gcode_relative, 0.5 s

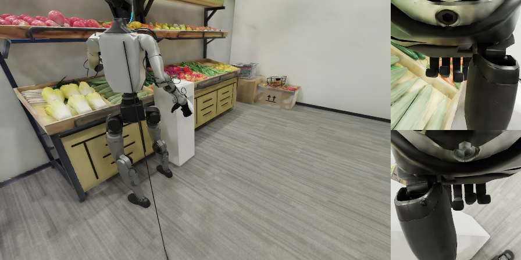R 214 -234 208, 50 61 -62, 55 -77 -31, 96, tips -28 55 190, -27 168 196, -32 92 126, -46 99 117, -68 102 119. L 364 74 400, -16 -70 -69, -96 26 -4, 99, tips -66 -52 183, -68 -167 190, -57 -90 120, -69 -97 107, -91 -102 104. Camera -945 -453 694, 87 8 -48, 9 -100 0

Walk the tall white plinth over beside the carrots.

M2
